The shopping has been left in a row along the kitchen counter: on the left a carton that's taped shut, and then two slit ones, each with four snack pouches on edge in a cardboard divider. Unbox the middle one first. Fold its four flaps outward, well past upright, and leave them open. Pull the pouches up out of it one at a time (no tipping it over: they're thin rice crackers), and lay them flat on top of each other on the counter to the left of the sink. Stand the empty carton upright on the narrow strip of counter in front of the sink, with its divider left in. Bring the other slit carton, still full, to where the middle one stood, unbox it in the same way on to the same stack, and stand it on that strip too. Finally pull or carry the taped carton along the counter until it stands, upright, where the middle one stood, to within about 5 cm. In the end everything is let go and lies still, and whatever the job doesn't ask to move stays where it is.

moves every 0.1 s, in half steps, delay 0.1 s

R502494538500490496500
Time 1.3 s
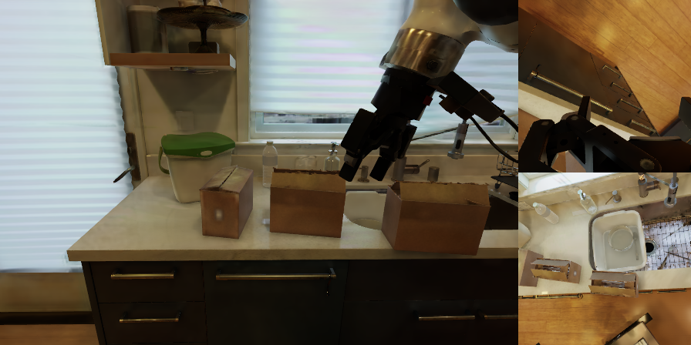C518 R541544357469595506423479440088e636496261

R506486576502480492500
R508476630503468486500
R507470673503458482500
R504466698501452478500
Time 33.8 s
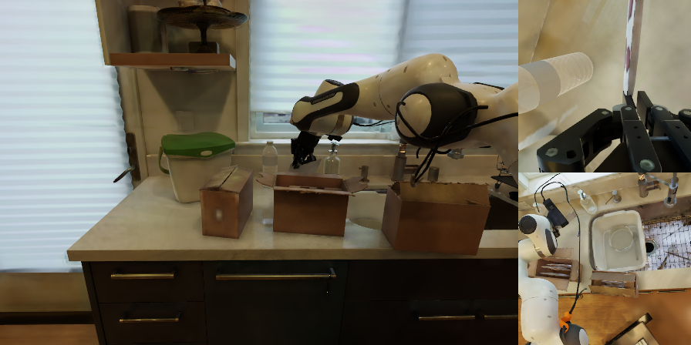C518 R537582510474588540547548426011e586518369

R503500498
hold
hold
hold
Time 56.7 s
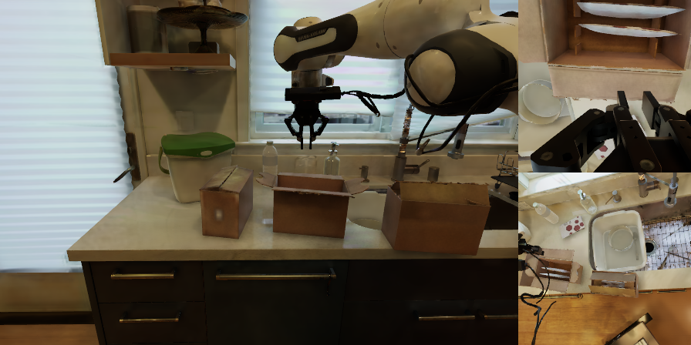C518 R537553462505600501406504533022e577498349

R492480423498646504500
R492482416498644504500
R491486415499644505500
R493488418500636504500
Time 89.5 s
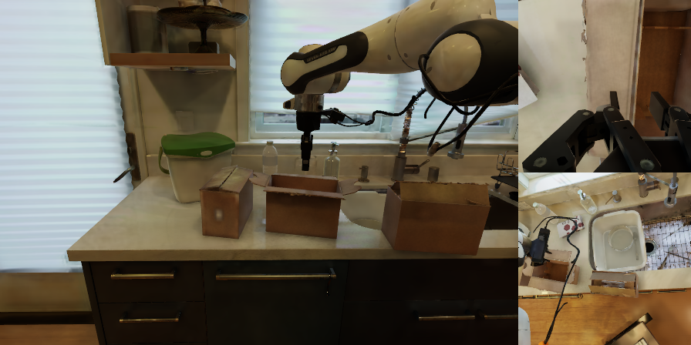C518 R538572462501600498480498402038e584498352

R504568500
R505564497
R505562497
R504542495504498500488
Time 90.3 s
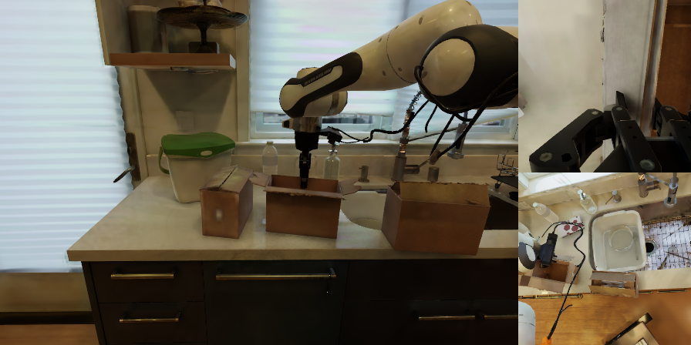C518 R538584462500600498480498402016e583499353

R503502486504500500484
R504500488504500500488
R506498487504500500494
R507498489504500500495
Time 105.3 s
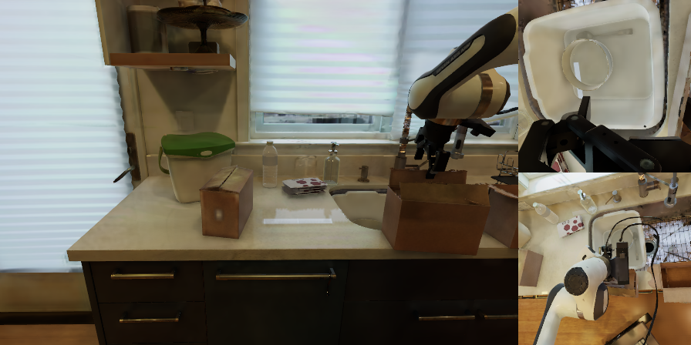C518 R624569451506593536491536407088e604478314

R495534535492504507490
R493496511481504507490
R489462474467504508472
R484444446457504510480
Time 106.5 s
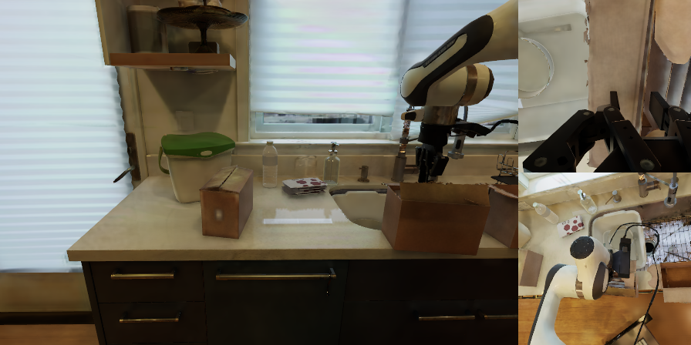C518 R623578440501600499489499401037e606481326

R493550497503504501489
R492528495505504501489
R493512492505504501477
R492504491505504501486
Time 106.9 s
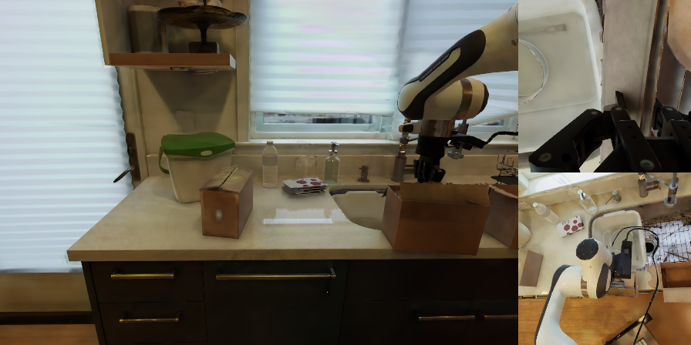C518 R623584440501600498489498401025e606482328

R493502488505504501475
R492502486505504501484
R490500487505504501488
R490500487505504501494
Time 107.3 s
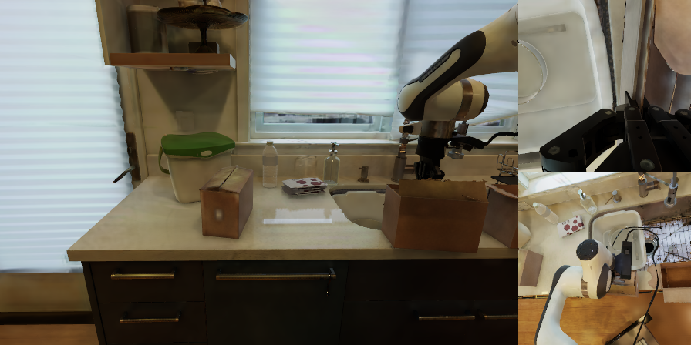C518 R623584440501600498489498401005e606482328

R491500489505504501495
R491500489505504501495
R491500489505504501500
R491500489505504501496
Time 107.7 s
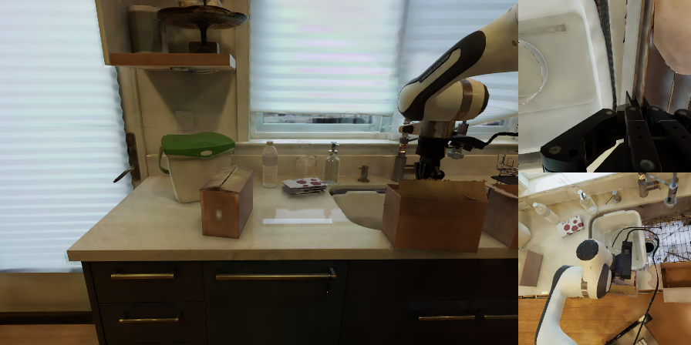C518 R623584440501600498489498401004e606481328

R491500489505504501496
R492500491
R491500493
R492500495
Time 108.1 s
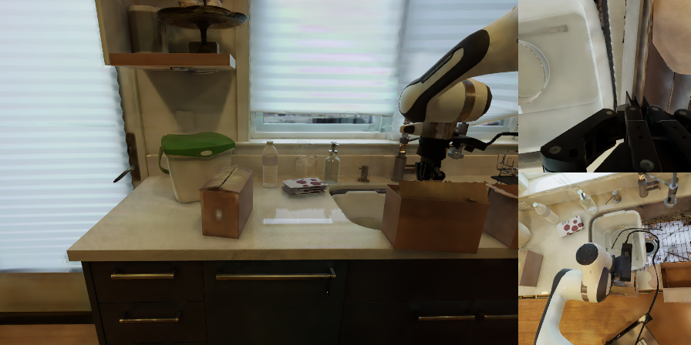C518 R623584439501600501488501401004e606481325

R493500497
R496500500
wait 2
R497480499
R497460499503500501496
R488440500504516500496
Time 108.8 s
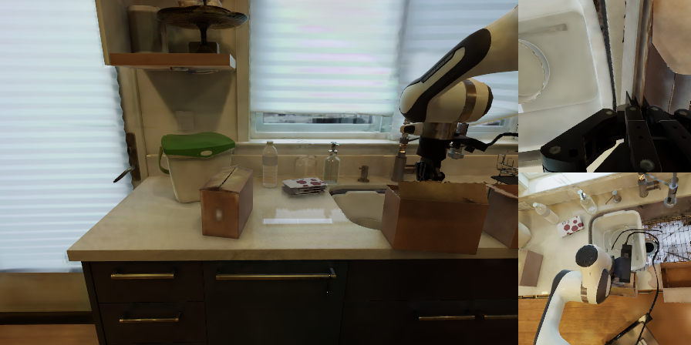C518 R621584438500600501487501401004e605480324

R483422499506532499496
R471428499505558497496
R461438500505578497495
R453458500502592496496
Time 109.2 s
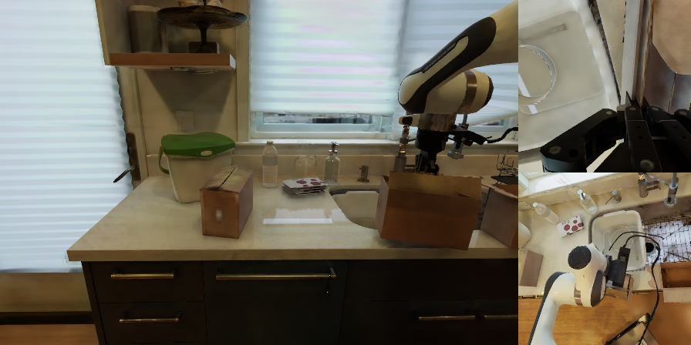C518 R616576438499600504464503407005e604479321

R452472501500598496496
R452482498499600494496
R454484497498602492496
R450484495497602490495
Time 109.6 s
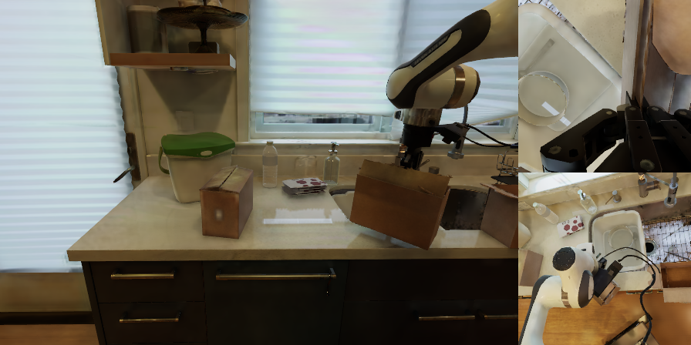C518 R605575437499600503422501437005e603479319

R448482494497602490496
R440480494498602489496
R438478493498602489496
R431478494498602489496
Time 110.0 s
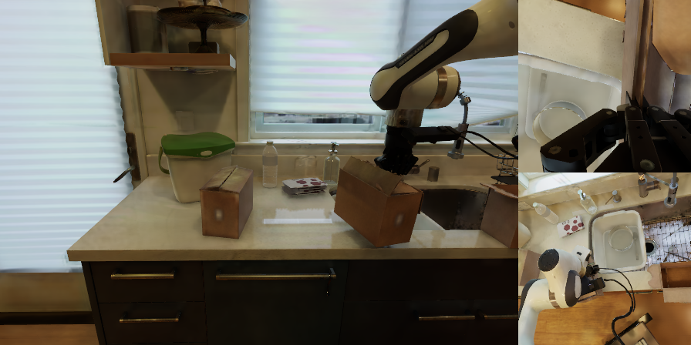C518 R593576435500600500401500485005e601479319

R429476494499602491496
R422476498501602490496
R417476501501602490495
R409476503499602491495
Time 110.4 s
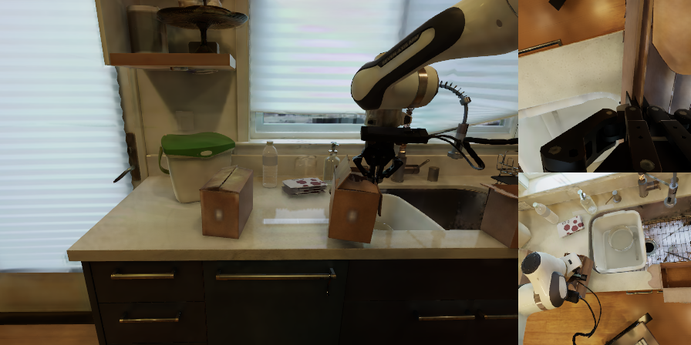C518 R578576432500600498407501537005e599479319

R403478509499602491496
R396480518499602491496
R389484524499604494496
R384486532499602494496
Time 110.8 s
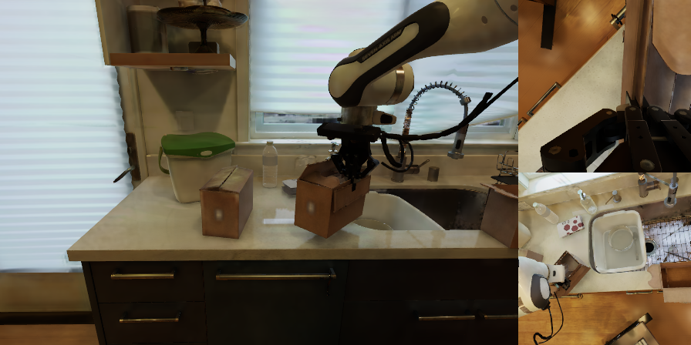C518 R563574429501600497434503575005e597480320

R381488534499602494496
R392492534498592497495
R404498534498582497495
R435516532498558497495
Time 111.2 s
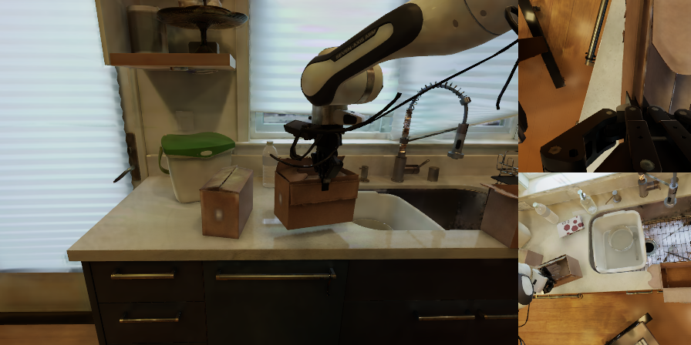C518 R542575429499600496482504598005e593482326

R462530530498538497495
R484538528501520497495
R497540530502510499495
R502534531503506498495
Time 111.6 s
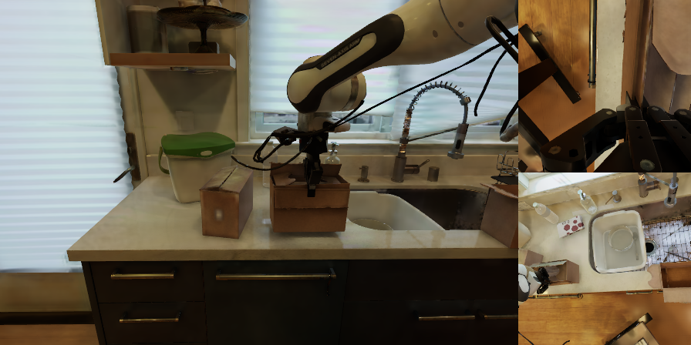C518 R537581429499600493498507600005e590483330

R505532527
R504518526
R505508525506500499495
R505508525506500499514
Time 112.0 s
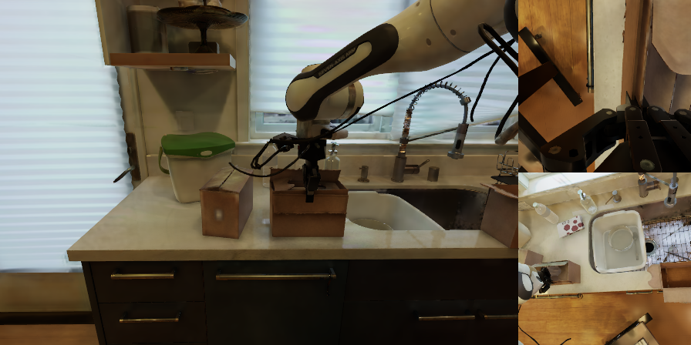C518 R536583430499600493500507600005e590484331

R507508524506498499509
R508508521505498497521
R509506518503498498512
R509506515502498496510
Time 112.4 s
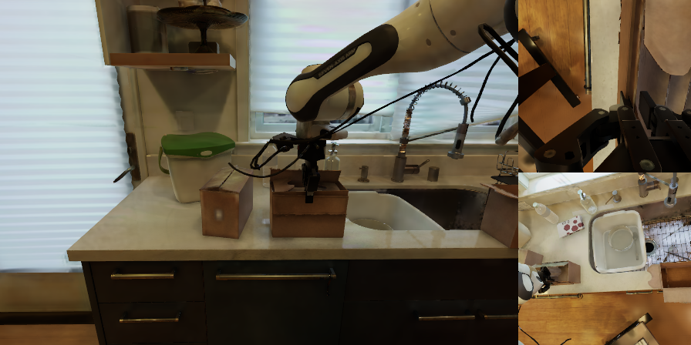C518 R536584431499600494500506600025e590484331

R511506514
R511506514
R511506514
R510506513
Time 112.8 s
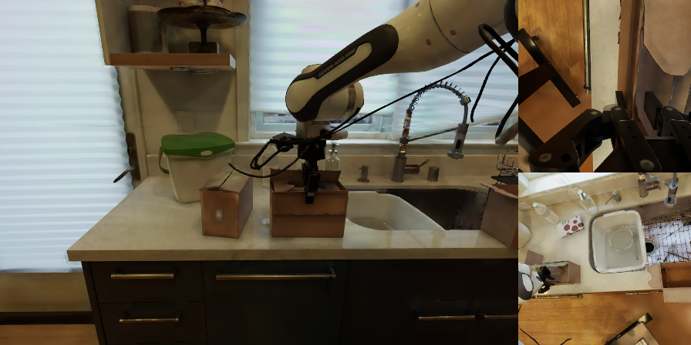C518 R536584431499600495499505600027e590484332

R507504512
R503504510
R502502508
R500500507
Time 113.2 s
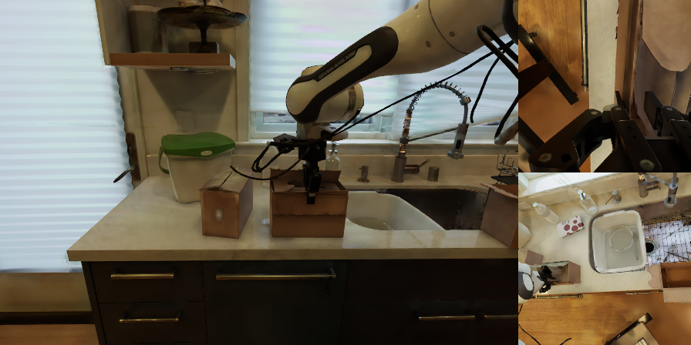C518 R537584432500600495499505600026e590484332

R500500507
R499500505
R499500505
hold
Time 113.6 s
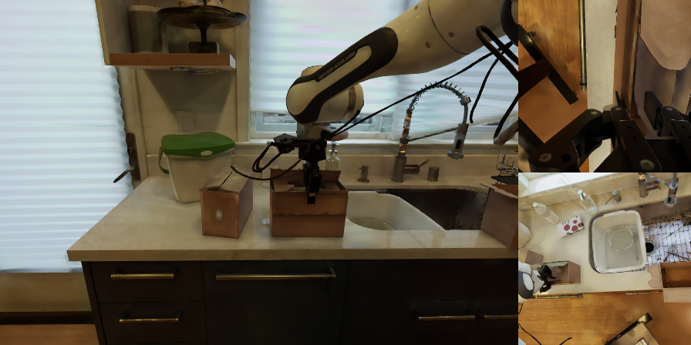C518 R537584432500600495499505600026e590485332

hold
hold
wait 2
R498478497
R498456497
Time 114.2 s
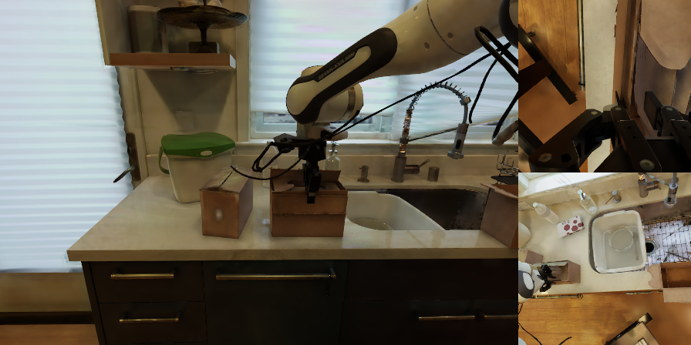C518 R537584433500600496499504600026e590485333

R500422496
R502396492
R503378501500500500515
R502370511500500500515
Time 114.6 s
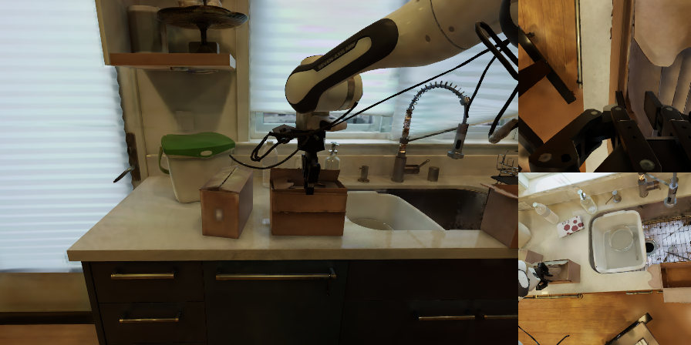C518 R536574435500600497499503600029e590485332

R501380530500500500531
R503396545500500500522
R503412559499500498537
R499426568499498498531
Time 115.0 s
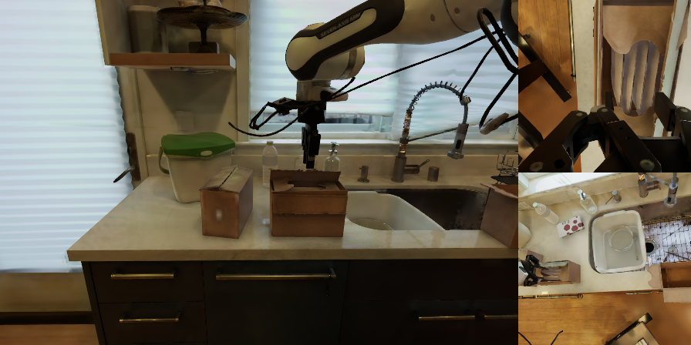C518 R537557442499600500500500600056e590485334

R496440563499498498532
R492450553497496499524
R493468532496496498515
R494480513495496499506
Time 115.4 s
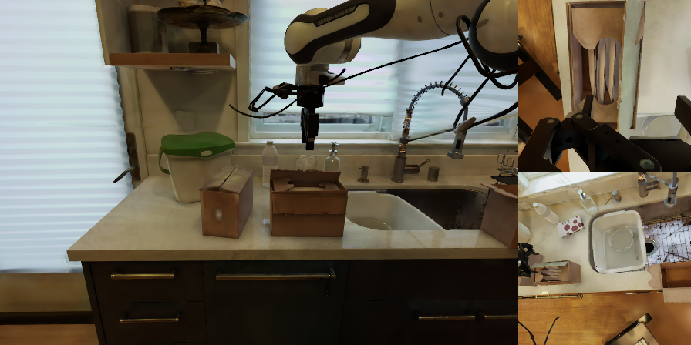C518 R536550451499600502501498600088e588489341

R496488498495496499500
R497490490496496498500
R498490485496496498500
R499490482496496498500
